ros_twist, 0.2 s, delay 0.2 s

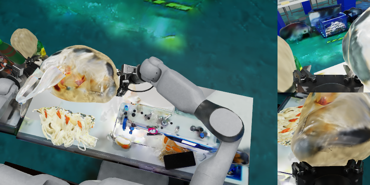R 518 184 149, -6 62 -78, 97 21 9, 88. L 598 578 117, 84 -14 -52, -27 -94 -19, 87. Camera 127 -38 1182, 35 8 -93, 22 -97 0

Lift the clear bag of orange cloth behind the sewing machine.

right_twist: {linear: {x: 0.099, y: -0.142, z: 0.060}, angular: {x: 0.00, y: 0.00, z: 0.00}}
right_gripper: {position: 0.088}
left_twist: {linear: {x: 0.095, y: -0.151, z: 0.059}, angular: {x: 0.02, y: 0.01, z: 0.05}}
left_gripper: {position: 0.088}
